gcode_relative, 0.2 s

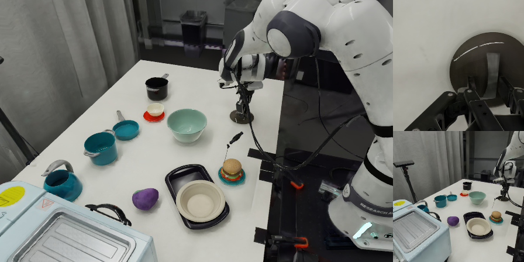R 391 -463 33, 0 1 -100, -26 -97 -1, 35. Camera 327 517 751, 21 -73 -65, -96 -28 0

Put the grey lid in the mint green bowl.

G91 G1 X-0.1 Y-0.6 Z0.2 A0.2 B-0.2 C0.1 S0.3
